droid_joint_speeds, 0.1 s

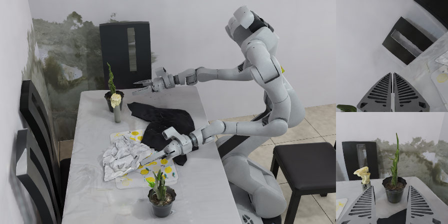R joints -84 -4 11 -123 9 -15 1, 528 -341 157, 96 -10 -25, -10 -99 0, 94. L joints 80 5 13 -117 45 30 27, 509 327 175, 90 43 -8, 21 -58 -79, 5. Camera 525 1571 1294, -8 -82 -56, -100 10 0

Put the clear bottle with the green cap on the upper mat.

[0.00, 0.00, 0.00, 0.00, 0.00, 0.00, 0.00, 0.22, -0.13, -0.37, 0.06, 0.27, -0.02, 0.07, 0.49, 0.88]
